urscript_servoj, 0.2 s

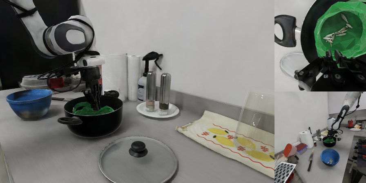R joints 8 28 -9 -124 -15 154 66, 576 -29 105, 4 -15 -99, 80 59 -6, 16. Camera 239 -596 368, 68 68 -29, 71 -70 2
servoj([0.1350, 0.4965, -0.1605, -2.1563, -0.2558, 2.6840, 1.1597])
rq_move(209)

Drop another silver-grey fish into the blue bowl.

servoj([0.1233, 0.5211, -0.1532, -2.1320, -0.2512, 2.7006, 1.1304])
rq_move(208)
